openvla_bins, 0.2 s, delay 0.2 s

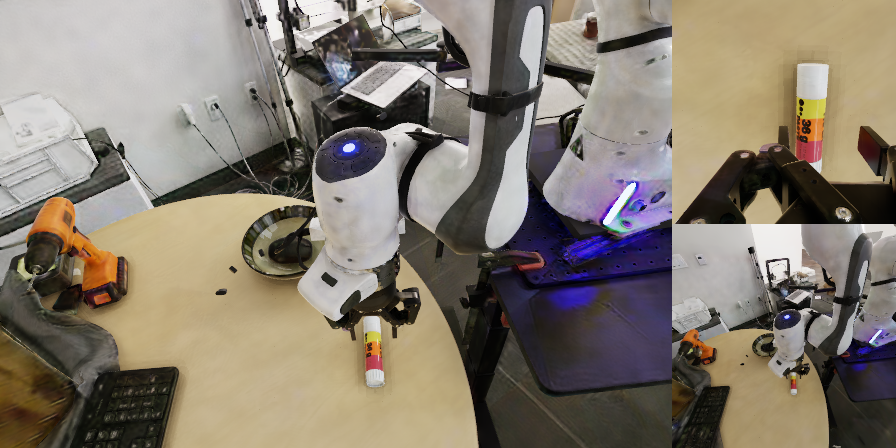R 60 170 599, 13 69 71, 99 -8 -10, 59. Camera 616, -12 -70 -70

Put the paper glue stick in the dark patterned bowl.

129 133 132 128 128 128 175
